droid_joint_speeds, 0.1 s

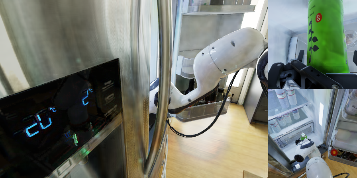R joints -14 26 4 -103 -109 169 114, 764 -107 114, 75 -31 -58, 38 93 0, 88. Camera 321 450 581, 52 -74 -42, -82 -57 -3

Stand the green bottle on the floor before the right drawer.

[0.02, -0.40, 0.00, -0.41, 0.02, -0.01, 0.02, 0.00]
